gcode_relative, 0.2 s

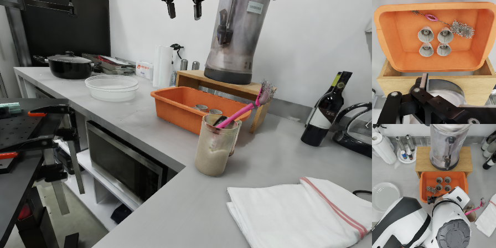R 548 18 371, 37 20 -91, -48 88 1, 89. Camera 318 -512 299, 43 80 -42, 90 -41 14

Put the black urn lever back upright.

M2
